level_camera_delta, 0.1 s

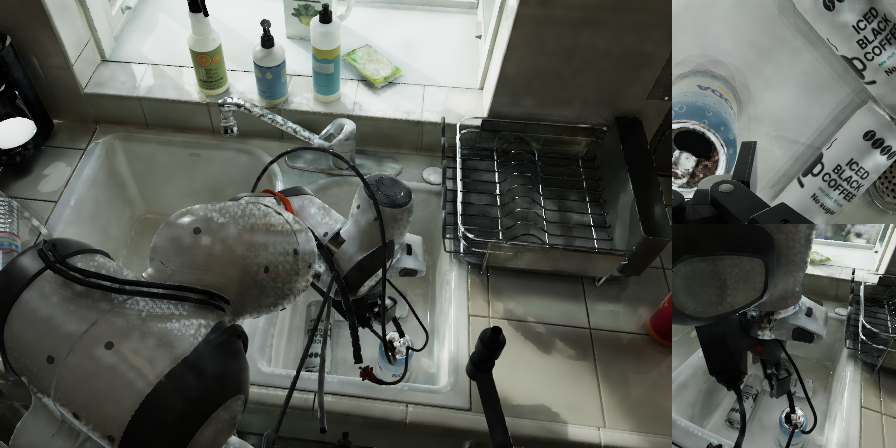R 39 931 524, -9 100 3, -68 -9 72, 87. Camera 919, 0 79 61, 100 0 0

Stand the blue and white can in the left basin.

R537516480497510495500
